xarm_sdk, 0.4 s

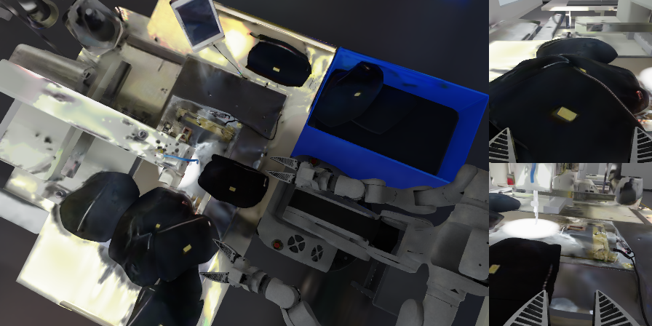R 605 -54 82, 93 8 -37, 11 -99 8, 47. L 678 368 118, 89 5 -46, 6 -100 -1, 119. Camera 617 174 1462, 7 -14 -99, -91 -42 0
right.set_servo_cartesian([605.4, -54.3, 81.8, 167.3, -67.8, 18.4])
right.set_gripper_position(331)
left.set_servo_cartesian([677.5, 367.7, 118.4, -179.3, -62.5, 2.6])
left.set_gripper_position(844)

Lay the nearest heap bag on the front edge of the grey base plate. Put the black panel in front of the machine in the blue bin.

right.set_servo_cartesian([614.7, -43.6, 82.3, 168.7, -67.4, 17.1])
right.set_gripper_position(336)
left.set_servo_cartesian([689.5, 371.8, 119.9, -179.3, -62.5, 2.5])
